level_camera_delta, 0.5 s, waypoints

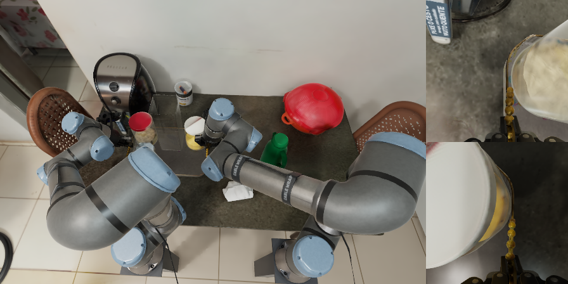R -23 874 507, -17 98 11, 99 17 -1, 9. L -381 909 537, 29 92 26, 95 -30 -1, 9. Camera 1035, 0 85 52, 100 0 0

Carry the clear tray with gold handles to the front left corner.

R344537408500502500491 L346537413500502499491
